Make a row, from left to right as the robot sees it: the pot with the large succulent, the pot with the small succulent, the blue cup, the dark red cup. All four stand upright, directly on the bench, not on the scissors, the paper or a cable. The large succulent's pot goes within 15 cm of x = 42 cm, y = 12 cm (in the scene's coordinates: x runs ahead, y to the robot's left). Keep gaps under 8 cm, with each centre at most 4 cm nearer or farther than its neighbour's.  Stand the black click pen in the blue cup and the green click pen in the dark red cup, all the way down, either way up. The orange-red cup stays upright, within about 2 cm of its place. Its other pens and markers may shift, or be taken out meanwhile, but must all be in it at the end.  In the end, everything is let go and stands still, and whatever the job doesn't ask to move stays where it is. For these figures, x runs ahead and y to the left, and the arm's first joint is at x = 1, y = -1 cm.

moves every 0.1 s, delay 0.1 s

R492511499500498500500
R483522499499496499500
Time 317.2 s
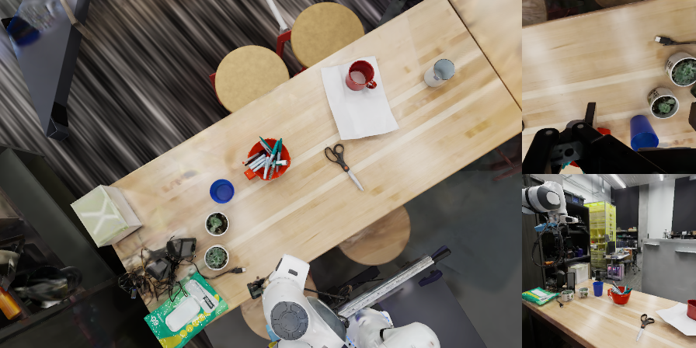C585 R511781208496600509406500467088e603712123

R474533498499494499500
R469540497498493499500
R467541497498492499500
R467541497498492500500
R467540498498492500500
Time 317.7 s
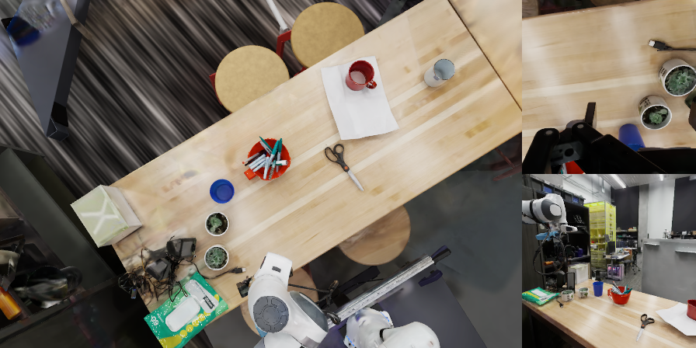C585 R502793207497600507408501461088e598710128

R468540498498491500500
R468540498498491499500
R467540498499491499500
R467539499499491499500
R465538499499491499500
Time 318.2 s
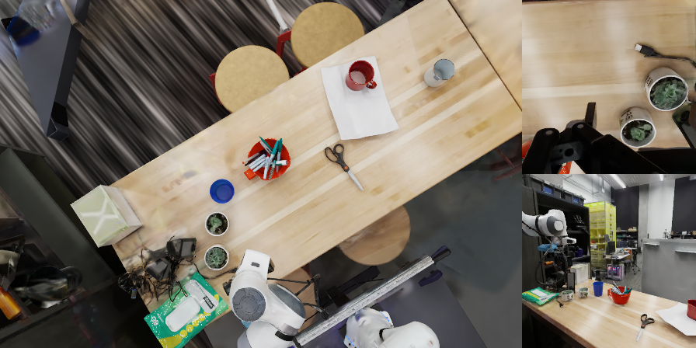C585 R491808206498600505412500453088e589708139

R465537500499491499500
R464537501499491499500
R463537500499491499500
R462538500498491499500
R462538500498492499500
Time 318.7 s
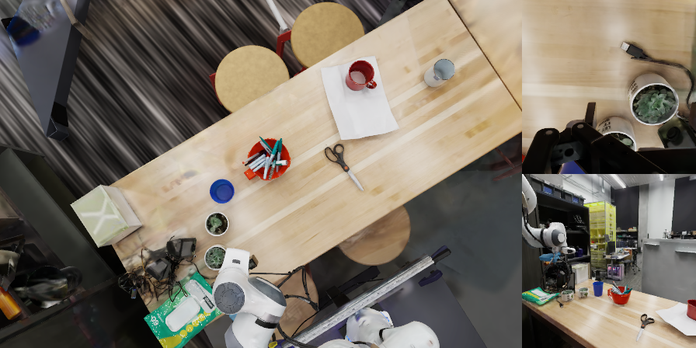C585 R481823205499600503417501444088e578709151

R467539500498493500500
R473536501499494500500
R479532501499495500500
R484526501499496500500
R486519501
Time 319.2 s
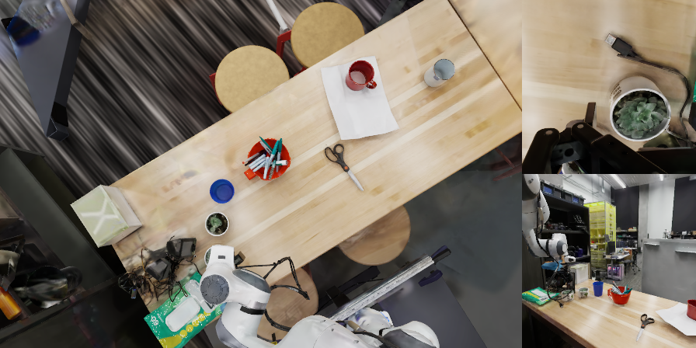C585 R473837204500600500423500436088e569713163

R489514501500498500500
R491511501
R493509501501498500500
R494509501
R495508502
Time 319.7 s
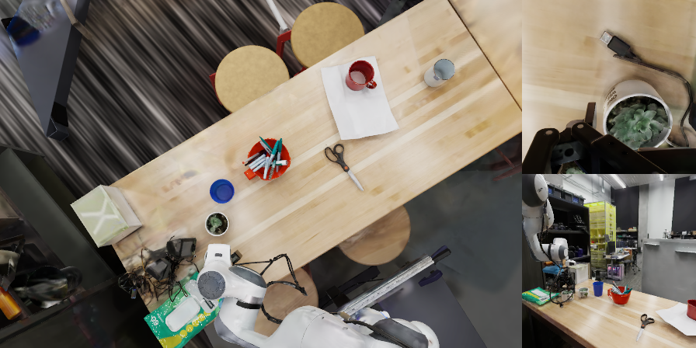C585 R471843204500600499425499434088e565715167

R495509502501498500500
R495507502
R495504502
R495501502
R496499503
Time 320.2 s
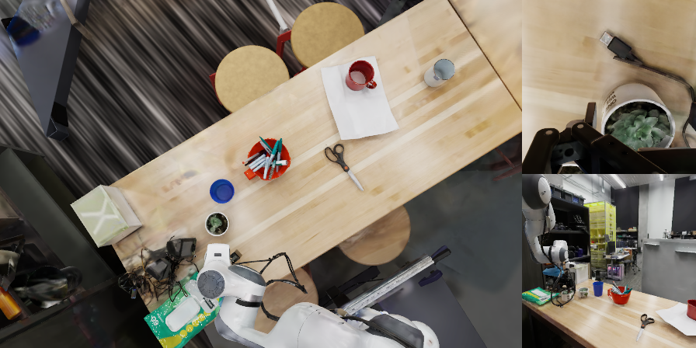C585 R471846204501600499426500433088e563716169

R496498503
R497499502
R498500502
hold
hold
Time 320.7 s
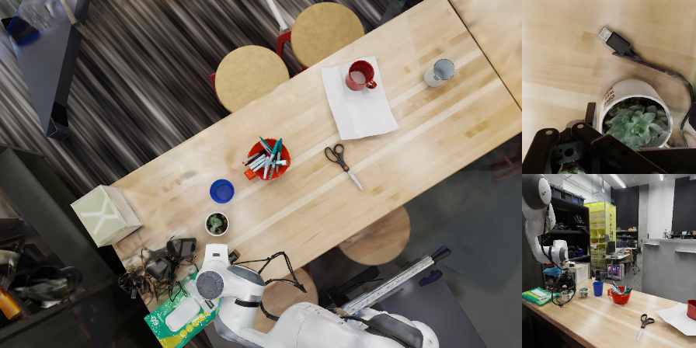C585 R470846204500600500427500432088e563716169

hold
hold
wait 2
R500505500
R499511501
R499516501
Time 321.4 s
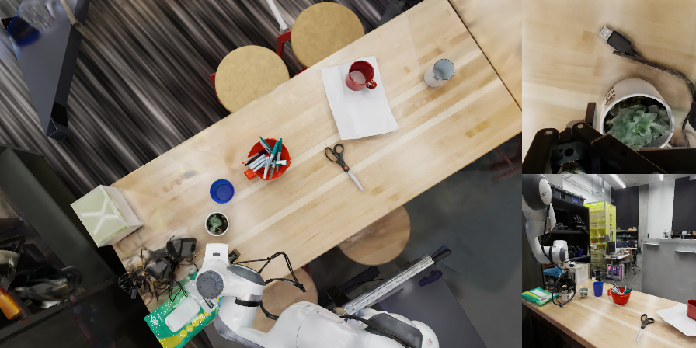C585 R469847205500600500426500433088e562717170

R499520501
R497521503
R495520506
R492516508
R490512509
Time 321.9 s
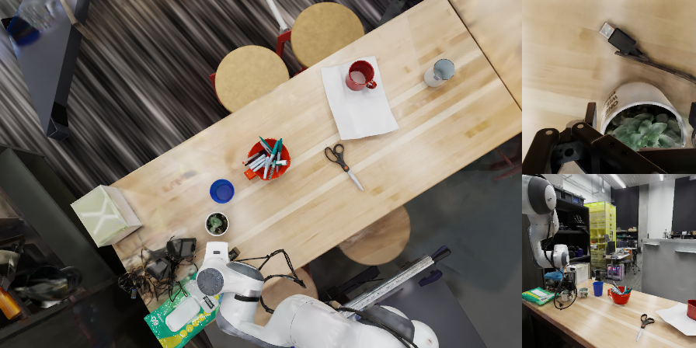C585 R469853206500600500426500433088e560719173

R490509509
R492505506
R493504505
R494504505
R494504506
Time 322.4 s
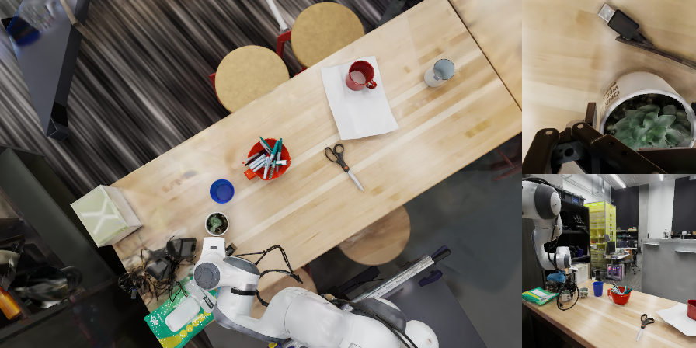C585 R466856209500600500426500433088e557722176

R494505506
R495504505
R497503503
R498501501
hold
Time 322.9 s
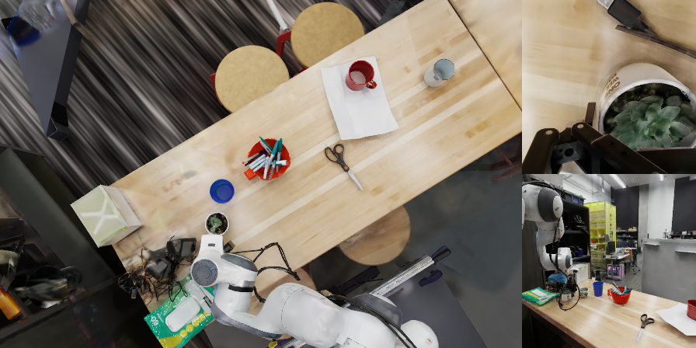C585 R465858210500600500426500433088e555724178

hold
hold
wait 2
R501500500500500500460
R501500500500500500460
R501500500500500500460
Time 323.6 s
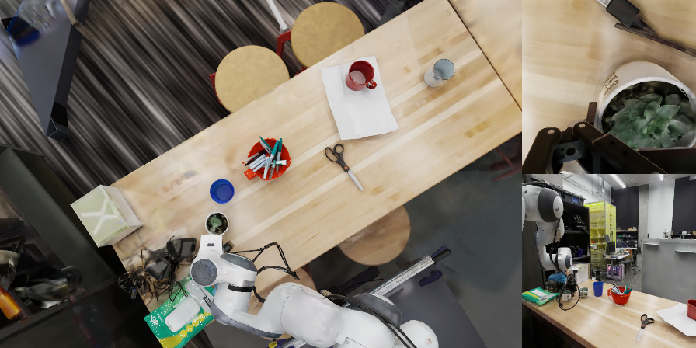C585 R464858210500600500426500433084e555724178

R502500500500500500460
R502500500500500500460
R502500500500500500460
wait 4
R507488502
R512477504
R526473510
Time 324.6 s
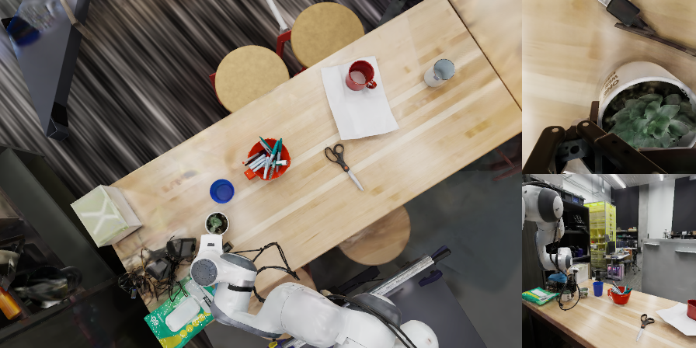C585 R464858211500600500426500433082e556723178

R537470513
R545471513
R549473512
R550474511
R548476510
